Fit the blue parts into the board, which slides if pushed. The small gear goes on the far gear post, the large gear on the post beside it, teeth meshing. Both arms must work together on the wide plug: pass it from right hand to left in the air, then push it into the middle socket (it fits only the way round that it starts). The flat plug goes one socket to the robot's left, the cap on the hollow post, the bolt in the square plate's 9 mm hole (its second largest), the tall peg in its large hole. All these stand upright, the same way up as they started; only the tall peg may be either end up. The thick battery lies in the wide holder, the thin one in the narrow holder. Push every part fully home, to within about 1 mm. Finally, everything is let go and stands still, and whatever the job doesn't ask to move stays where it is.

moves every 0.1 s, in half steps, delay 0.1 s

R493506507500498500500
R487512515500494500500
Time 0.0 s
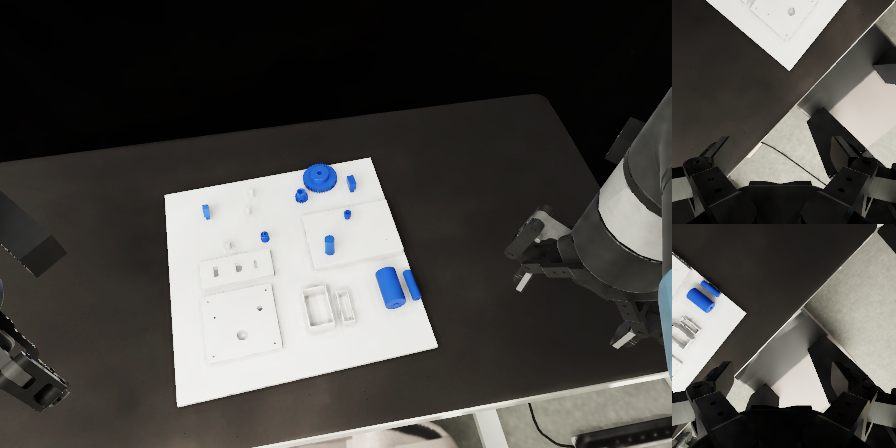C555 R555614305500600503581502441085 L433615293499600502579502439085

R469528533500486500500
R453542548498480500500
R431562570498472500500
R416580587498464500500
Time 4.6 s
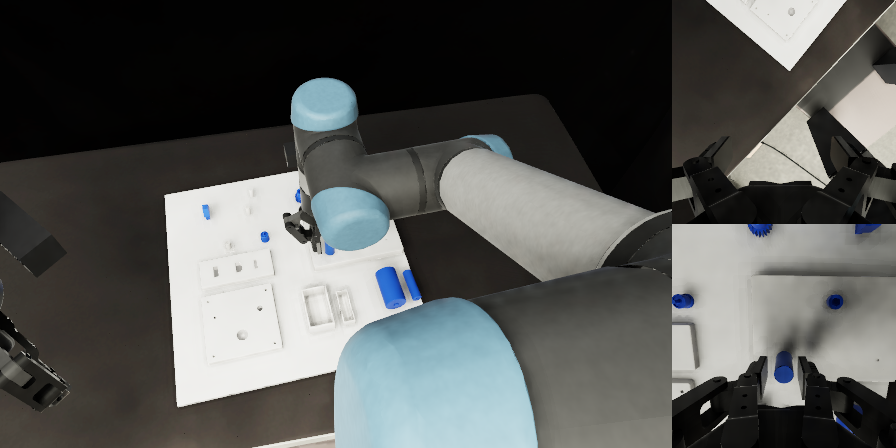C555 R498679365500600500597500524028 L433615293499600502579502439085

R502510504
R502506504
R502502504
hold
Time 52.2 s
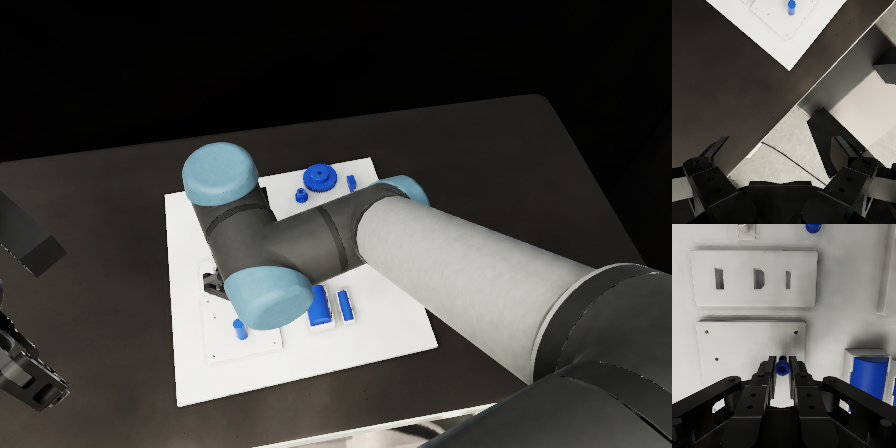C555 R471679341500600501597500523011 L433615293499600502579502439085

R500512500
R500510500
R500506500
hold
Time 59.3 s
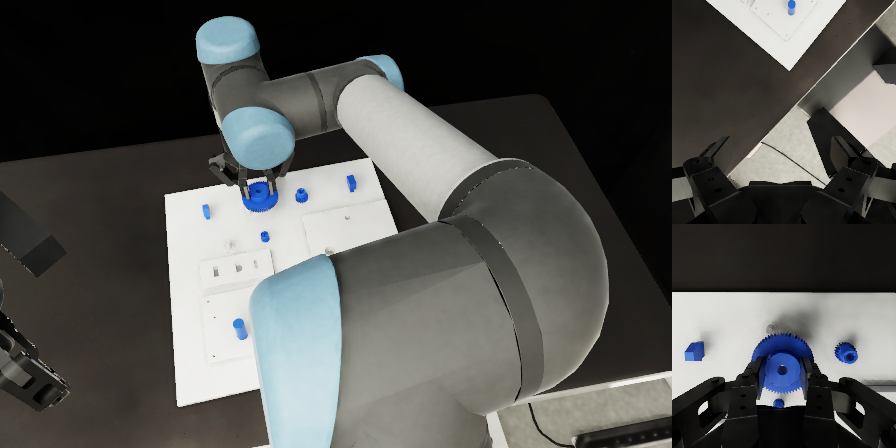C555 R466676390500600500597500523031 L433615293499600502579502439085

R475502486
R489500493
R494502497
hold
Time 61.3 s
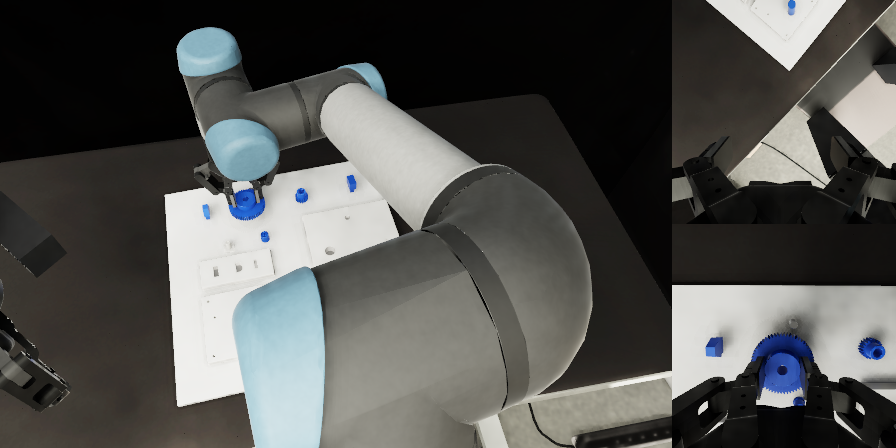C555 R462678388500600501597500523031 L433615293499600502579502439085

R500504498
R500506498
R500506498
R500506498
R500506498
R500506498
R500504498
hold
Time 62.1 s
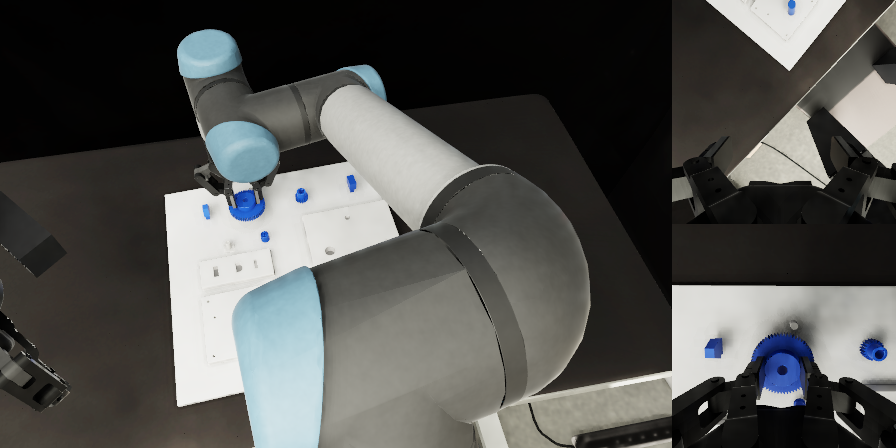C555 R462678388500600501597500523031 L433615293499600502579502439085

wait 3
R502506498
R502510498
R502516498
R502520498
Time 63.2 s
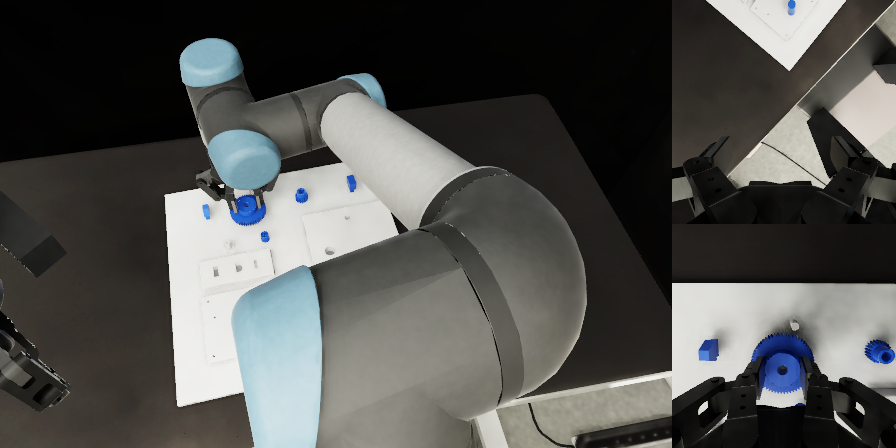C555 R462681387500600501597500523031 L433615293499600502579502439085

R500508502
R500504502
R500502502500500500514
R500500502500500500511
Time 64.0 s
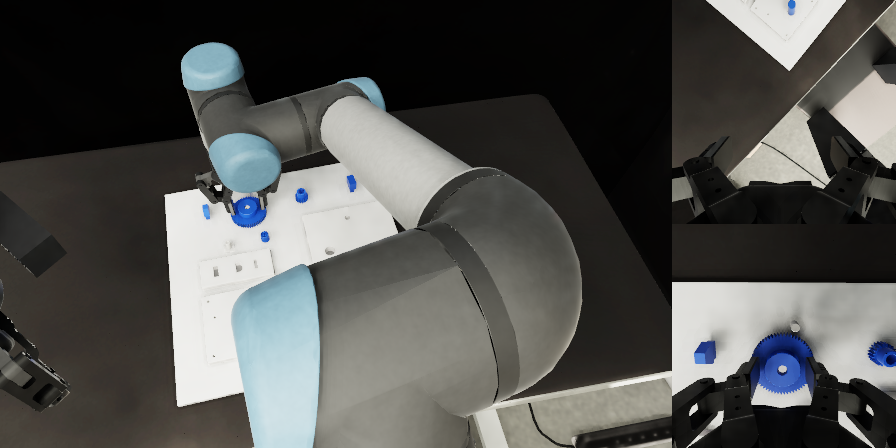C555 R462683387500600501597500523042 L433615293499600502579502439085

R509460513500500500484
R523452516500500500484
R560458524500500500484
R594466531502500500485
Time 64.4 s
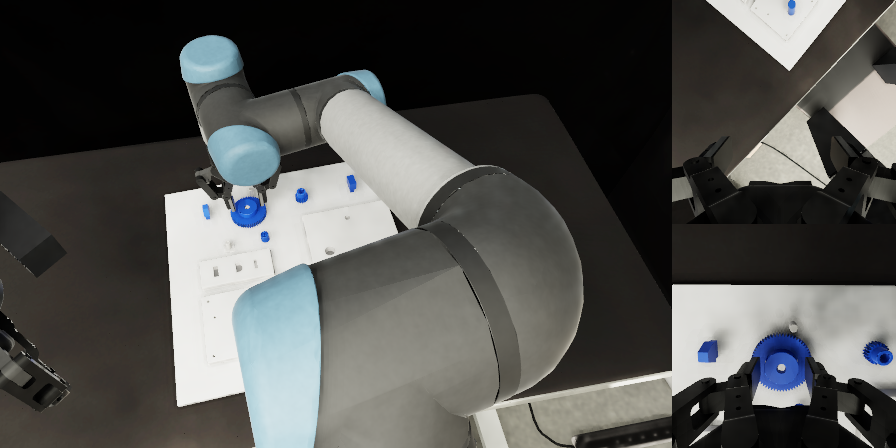C555 R462681388500600500597500523040 L433615293499600502579502439085

R617474539
R633482543
R615488539
R595492533
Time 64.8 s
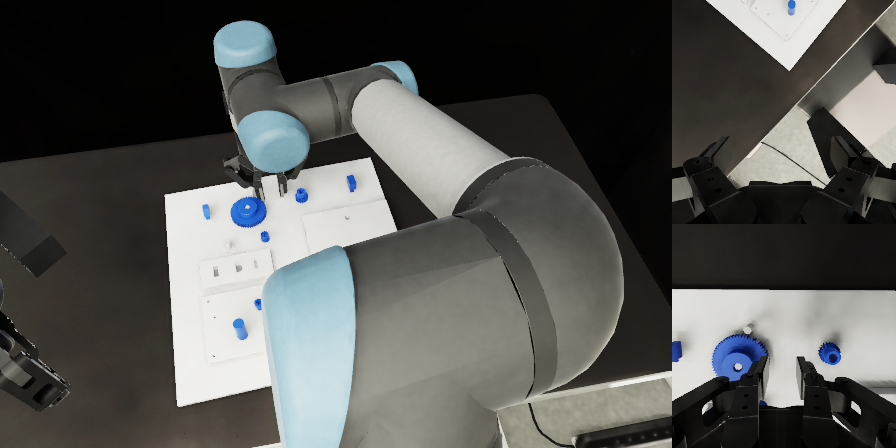C555 R475678392500600500597500523026 L433615293499600502579502439085

R566492522
R541492514
R525490508
R514490505
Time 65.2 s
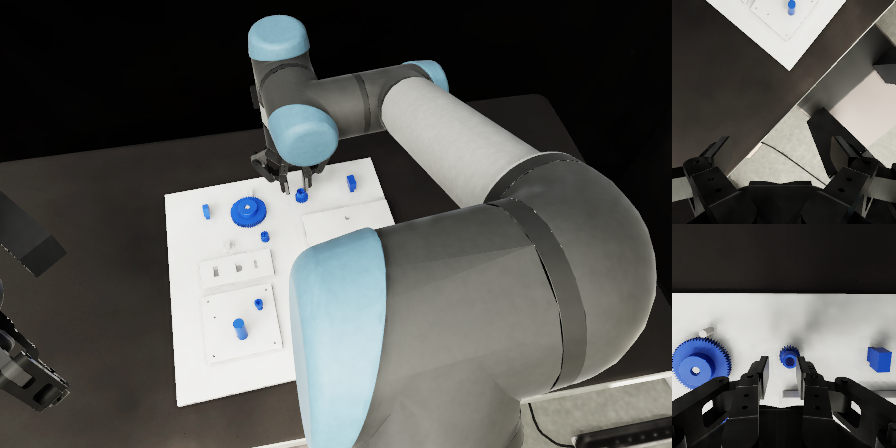C555 R483678395500600500597500523026 L433615293499600502579502439085

R510490505
R506490503
R504492502
R500494502
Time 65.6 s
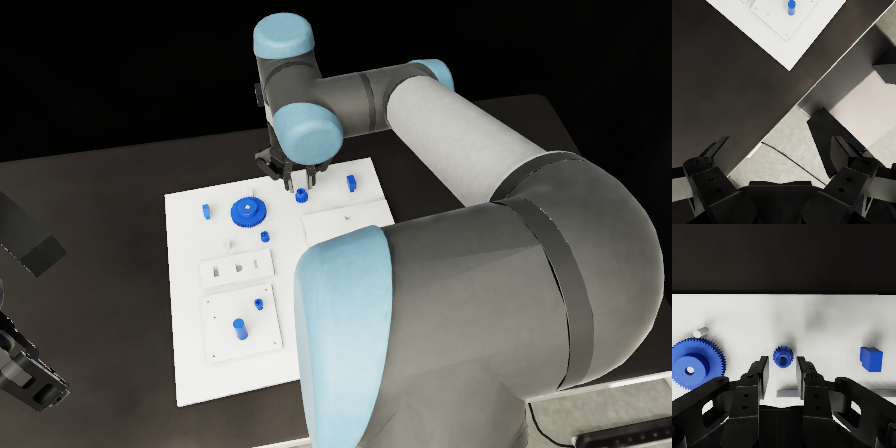C555 R485678395500600501597500523026 L433615293499600502579502439085

R498498500
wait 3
R498506498
R500510498
R500520496
R501530492
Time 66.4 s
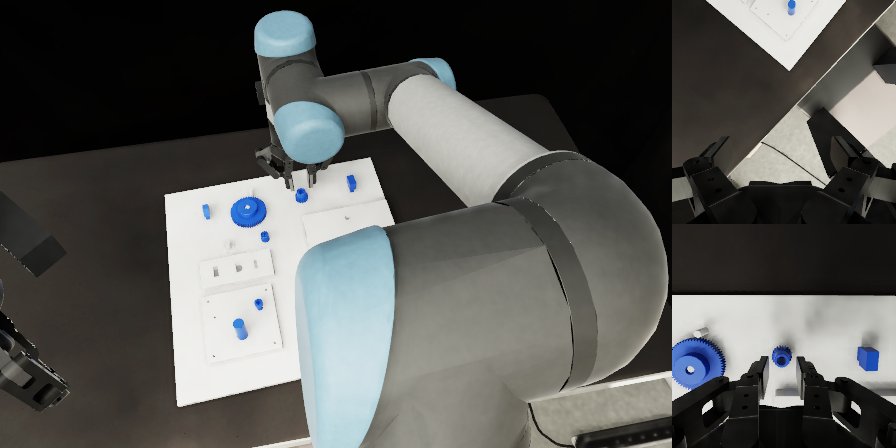C555 R485677395500600501597500523026 L433615293499600502579502439085

R501536494
R500538496
R498532500
R498526502
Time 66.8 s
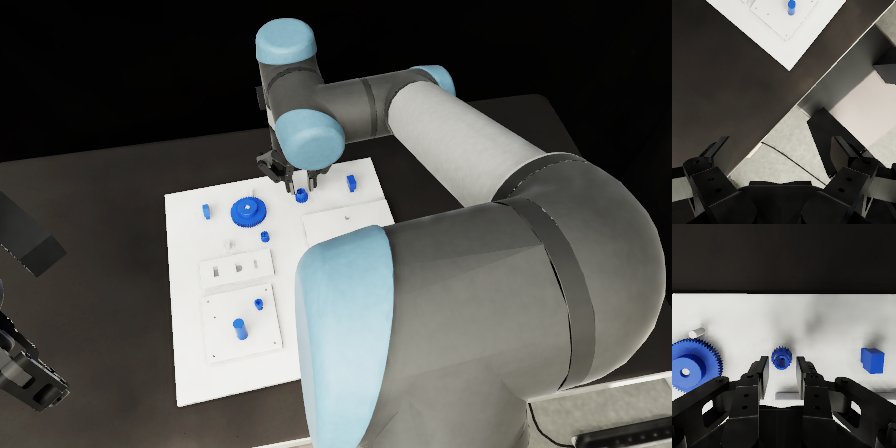C555 R485679395500600502597500523026 L433615293499600502579502439085

R498520502
R498514502
R498510502
R498508500
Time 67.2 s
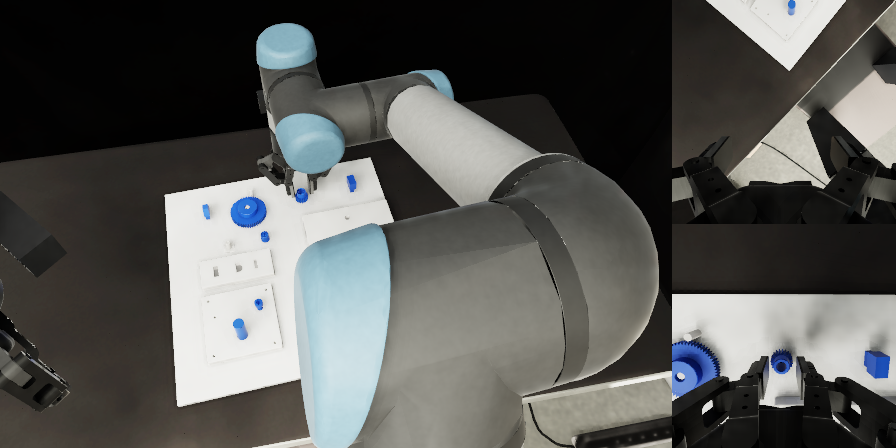C555 R485681395500600501597500523026 L433615293499600502579502439085

R498508500
R498506500
hold
hold
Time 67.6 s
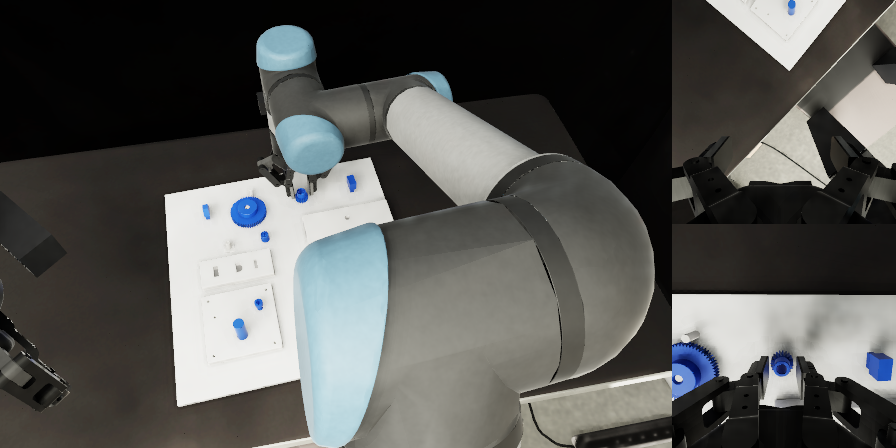C555 R485682395500600501597500523026 L433615293499600502579502439085

hold
hold
hold
R500498500500500500474
R500498500500500500474
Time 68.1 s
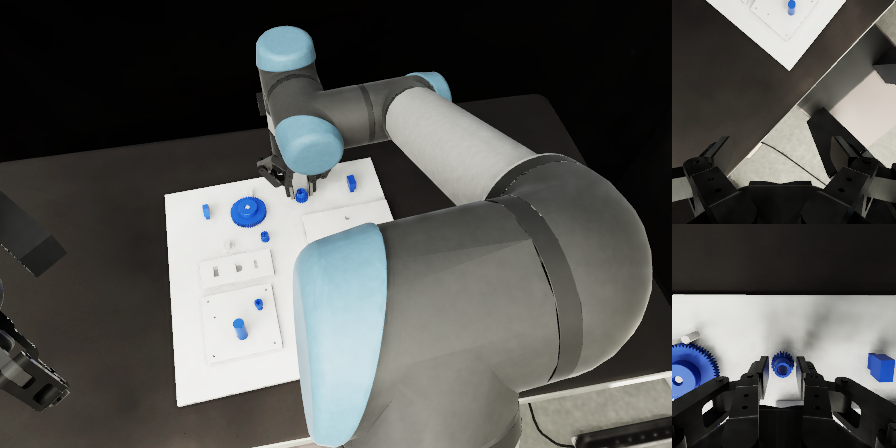C555 R485683395500600501597500523026 L433615293499600502579502439085

R500498500500500500474
R500498500500500500476
R500498498498500500486
R500498498498500500485
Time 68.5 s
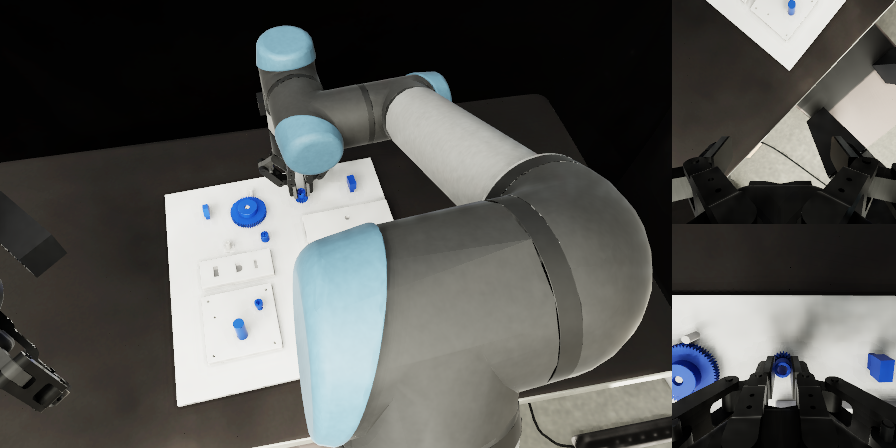C555 R485682395500600501597500523014 L433615293499600502579502439085

R500484502500500500485
R497470506
R487452507
R477438508500502500490
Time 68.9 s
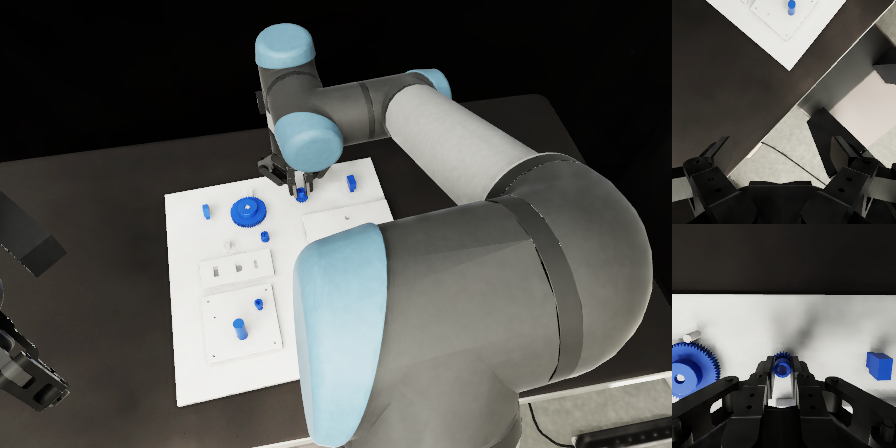C555 R485681395500600500597500523014 L433615293499600502579502439085

R447446507502506500490
R417458504502510500490
R393474504502514500490
R375492504502516500490
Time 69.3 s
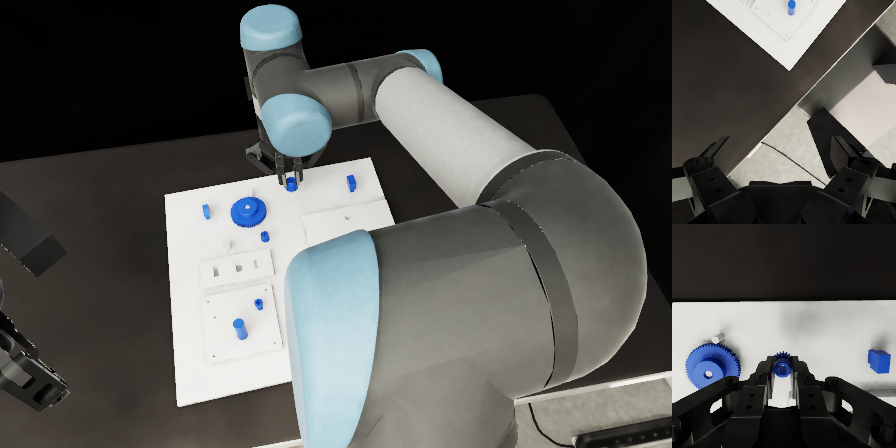C555 R479675396500600500598500521014 L433615293499600502579502439085

R391508504500514500490
R411520502500512500490
R440520502500508500490
R461518504
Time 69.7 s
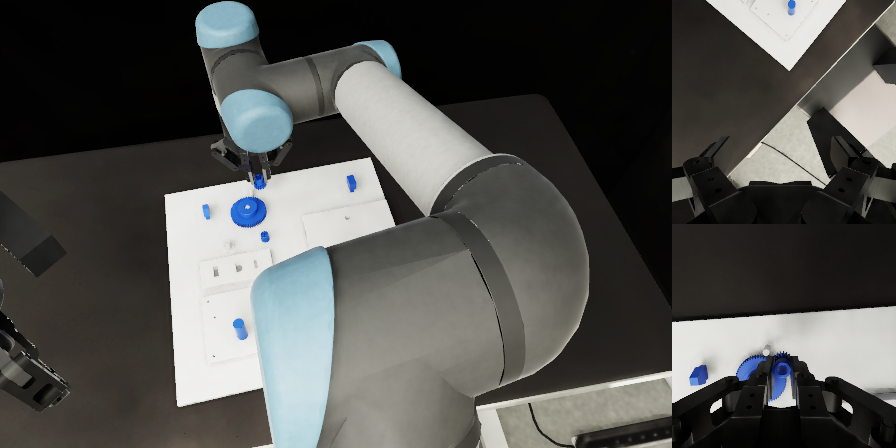C555 R466675397500600501599500515014 L433615293499600502579502439085

R480514504
R490510503
R496506502
R498506500
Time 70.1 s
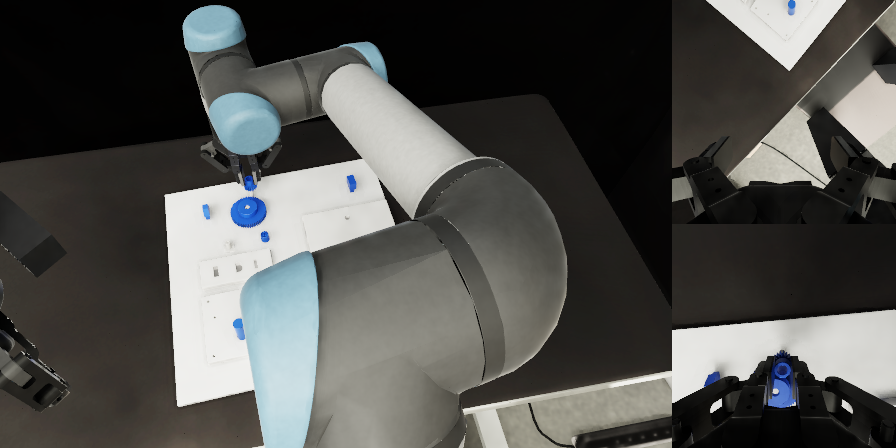C555 R463676397500600501599500513014 L433615293499600502579502439085

R500504500
R500504500
hold
hold
hold
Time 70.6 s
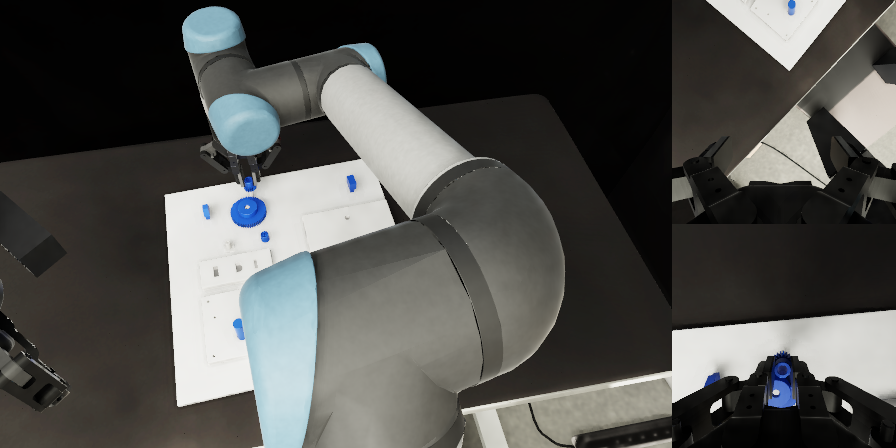C555 R462677397500600501599500513014 L433615293499600502579502439085

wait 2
R500500500
R500502500
R500502502
R500504500
R502506500
R502504500
R502506500
R502506500
R502506498
R502506498
R502506498
R502508498
R502506498
R502506498
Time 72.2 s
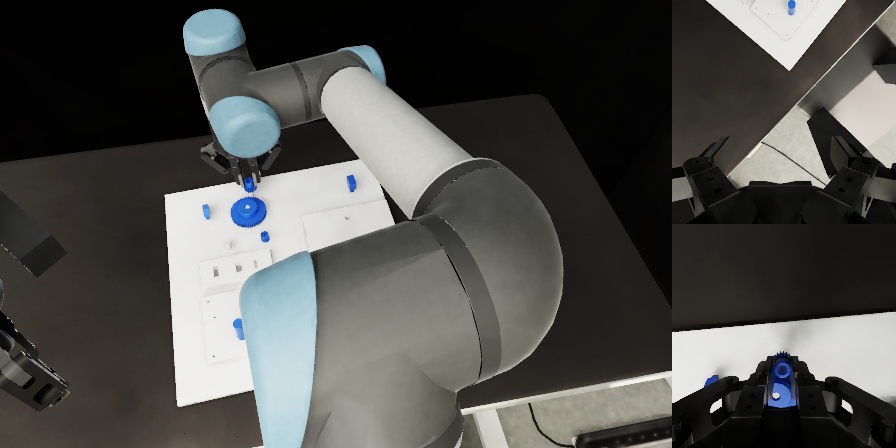C555 R462678397500600501599500513014 L433615293499600502579502439085

R500504500
R500504500
hold
R500502500
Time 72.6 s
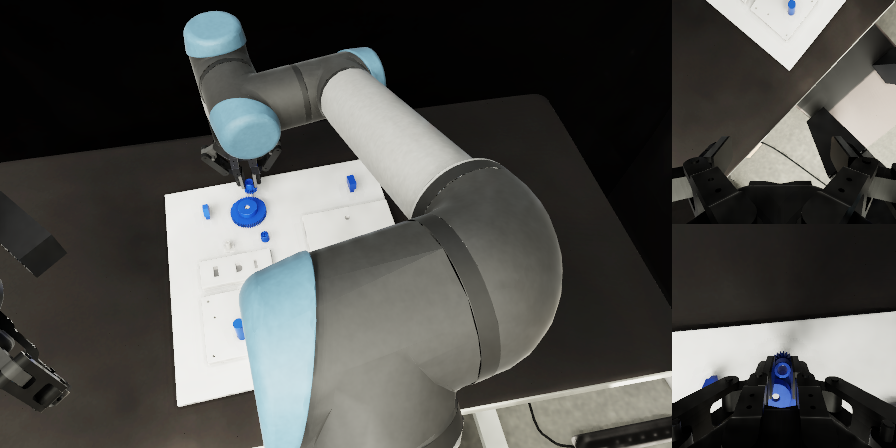C555 R462678397500600501599500513014 L433615293499600502579502439085

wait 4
R500504500
R502510498
R502514498
R502518498
R500514500
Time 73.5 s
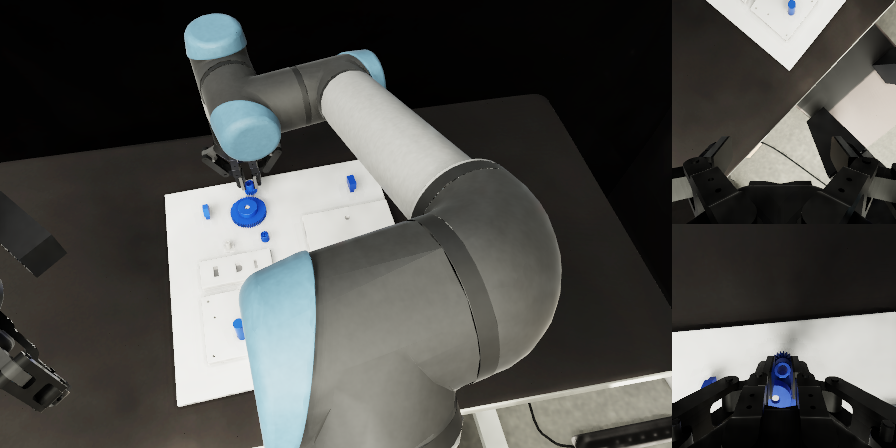C555 R463679397500600501599500513014 L433615293499600502579502439085

R500510502
R500506502
hold
hold
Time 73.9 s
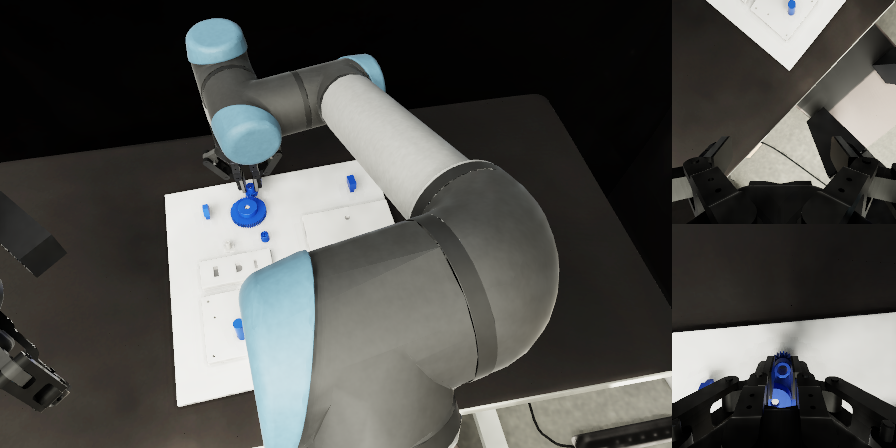C555 R463681397500600501599500513014 L433615293499600502579502439085

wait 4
R500502500
R502506498
R502510498
R502514498
R500514498
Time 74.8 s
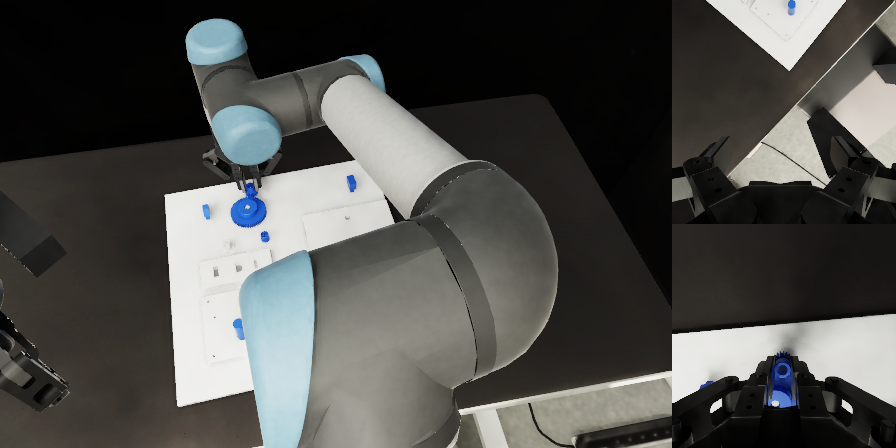C555 R462681397500600501599500513014 L433615293499600502579502439085

R500512500
R500510500
R500506500
R500504500500500500514
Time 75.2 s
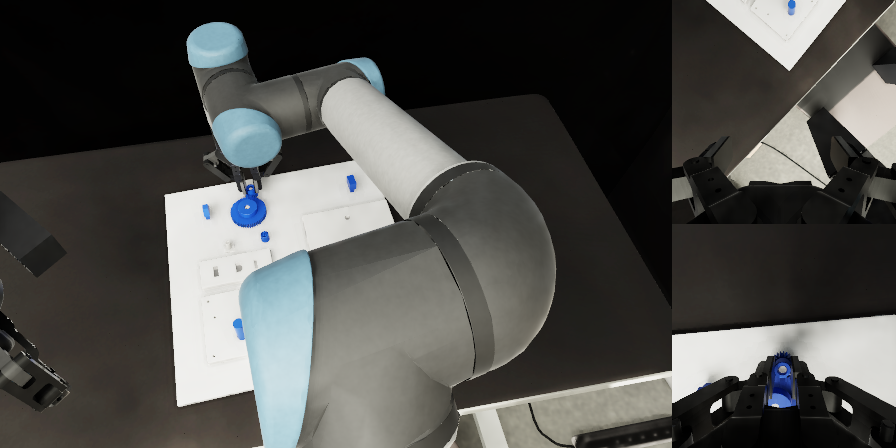C555 R462682397500600501599500513014 L433615293499600502579502439085

R500500500500500500509
R500500500500500500509
R500500500500500500509
R500488502
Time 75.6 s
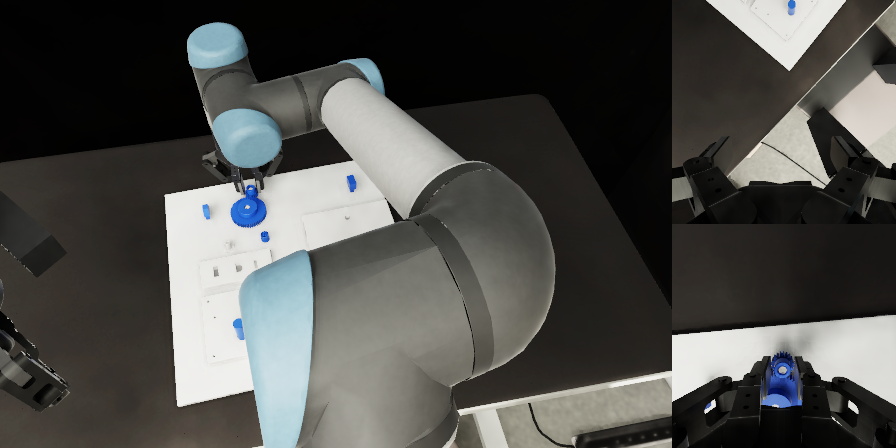C555 R462682397500600501599500513023 L433615293499600502579502439085

R497474506
R506460505504500500500
R514446501506500501500
R547452492522498504500
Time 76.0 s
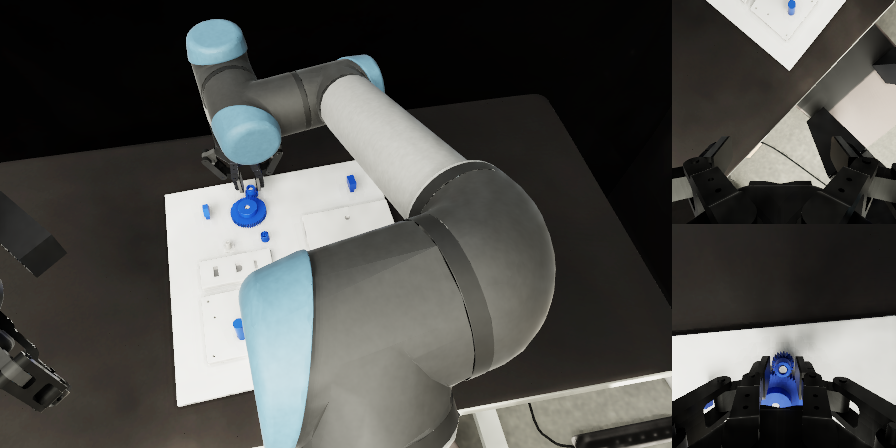C555 R462681398500600501599500513024 L433615293499600502579502439085

R580460483536496505500
R621472475555492509500
R651480470569492513500
R676484466581490516500
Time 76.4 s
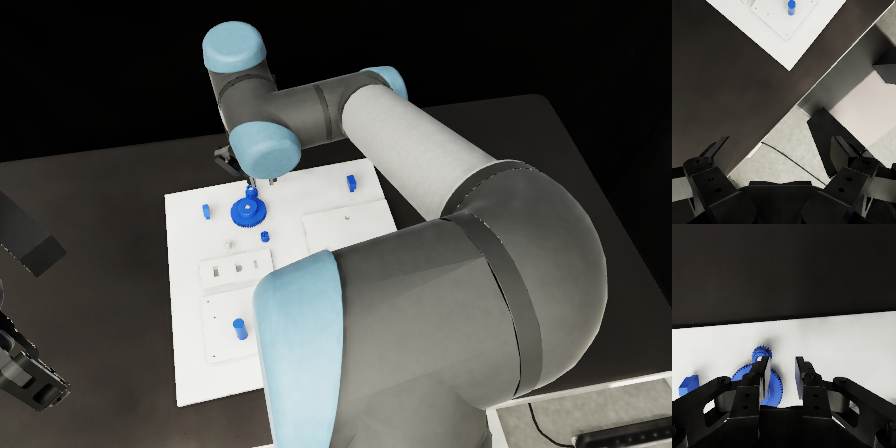C555 R470677397498599514599500515024 L433615293499600502579502439085

R690484462587490516500
R686488461587490516500
R681490459583490516500
R650492464569492513500
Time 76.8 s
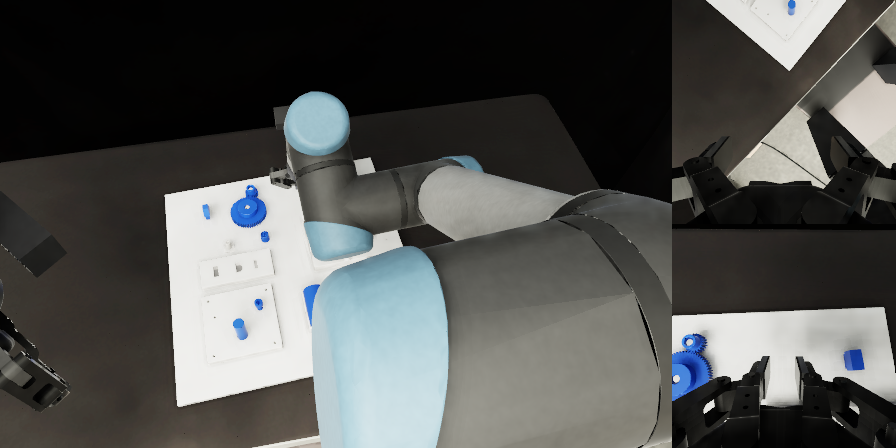C555 R489677395491590542598501519024 L433615293499600502579502439085

R622494467557492509500
R581492475538496506500
R550494483524496502500
R525498488512498501500
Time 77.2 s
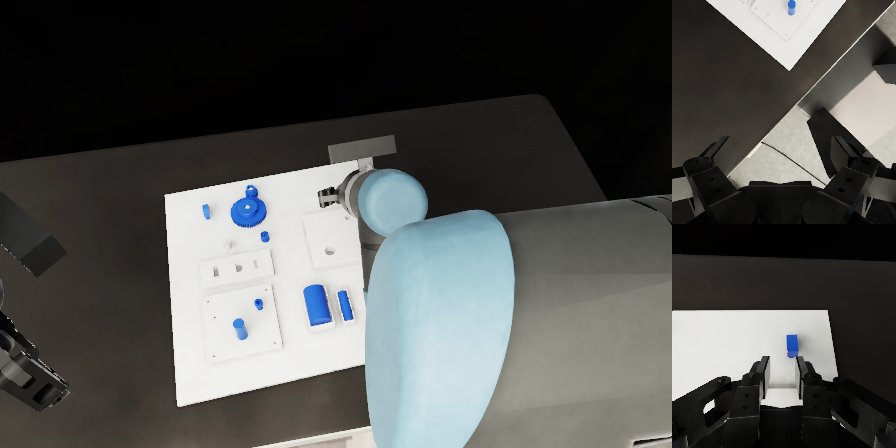C555 R507676391484573566597501522024 L433615293499600502579502439085

R513500493
R505502494
R502502496
R500502496
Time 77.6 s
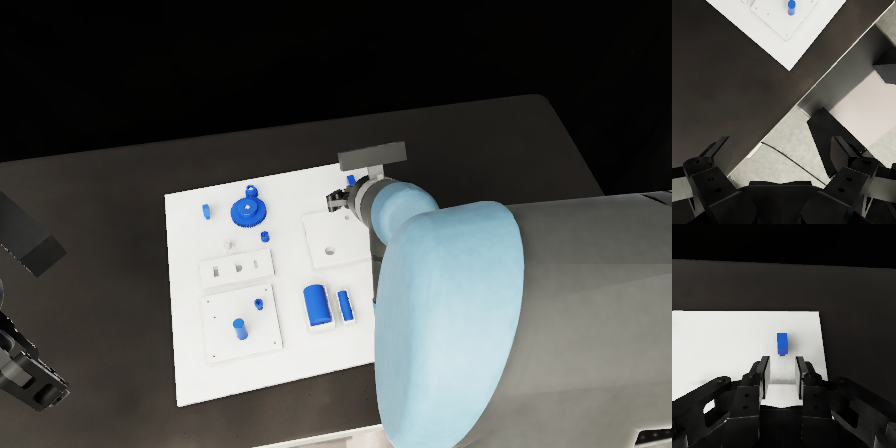C555 R510676390484570569597500523024 L433615293499600502579502439085

hold
hold
hold
hold
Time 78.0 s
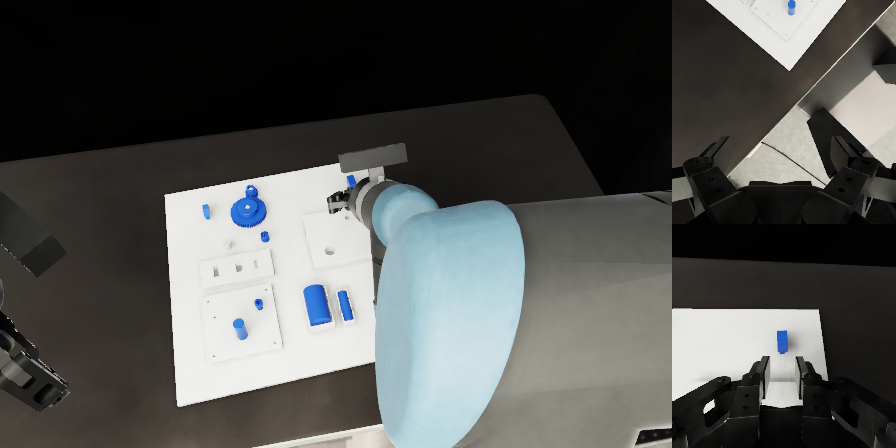C555 R510676390484571569597500523024 L433615293499600502579502439085

hold
R500500502500498500500 L503504510500498500500
R502500504500494500500 L506510519498494500500
R501506508500492500500 L514522543496486500500
R499512514500492500500 L520534566494480501500
R498522520500494500500 L529548597492470501500
R495528528 L537560622488464501500
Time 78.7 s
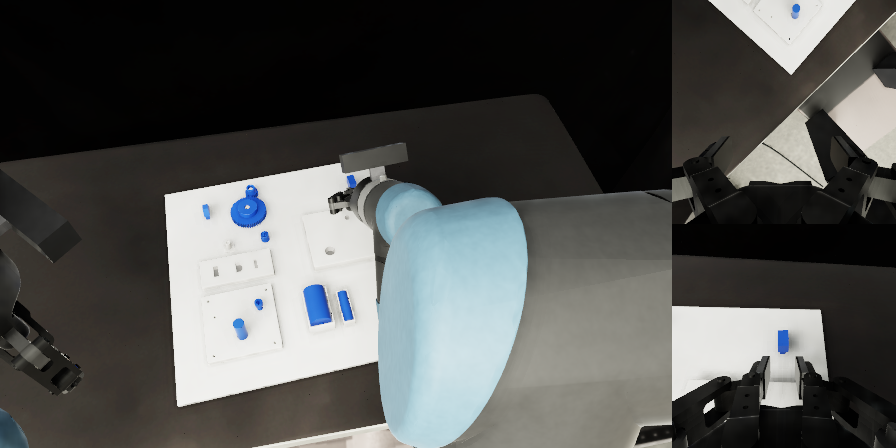C555 R510677390482571568597500526024 L434617297499600501582502443085

R493534531 L544574649486456501500
R493534535 L551584667484450502500
R491530533 L555592684484444502500
R491526531 L558598694482442502500
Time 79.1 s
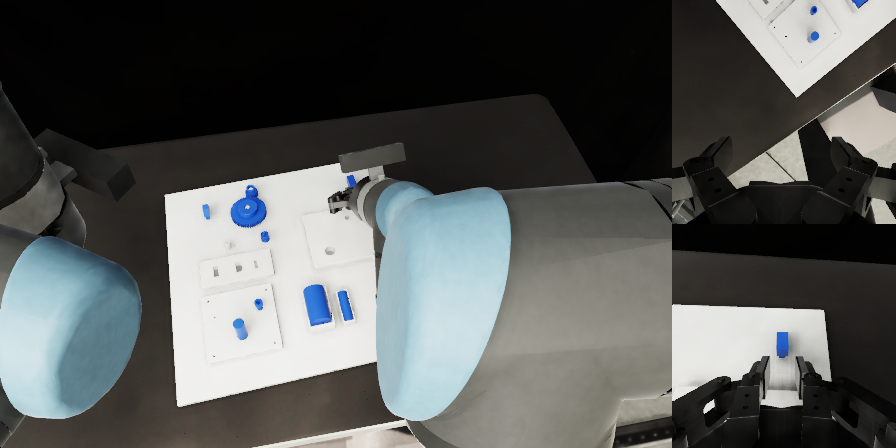C555 R509680394481571568596500527024 L439625314498600495590499457085

R492516523 L561604703482440502500
R494510518 L563606707482438502500
R495506512 L561606705482438502500
R495502508 L560606700482440502500
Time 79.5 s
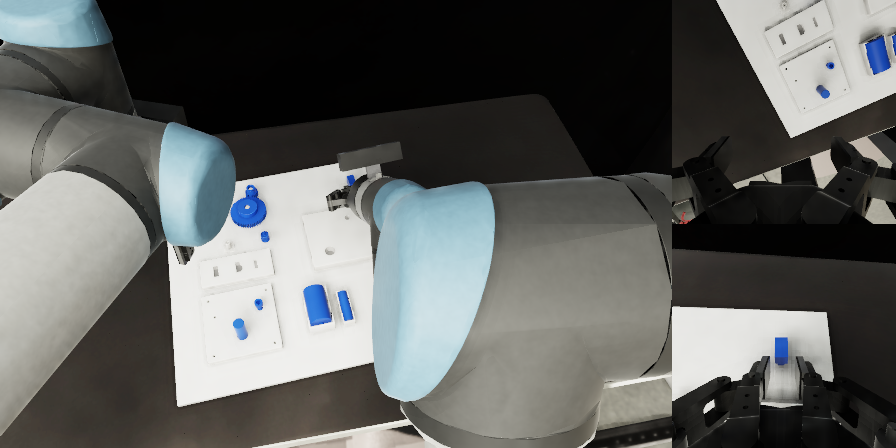C555 R509683396481571568596500527024 L447637337499599487598498481085

R495502506 L557600688482442502500
R496500504 L554596678484446502500
L548584655486452503500
L541574638486458503500
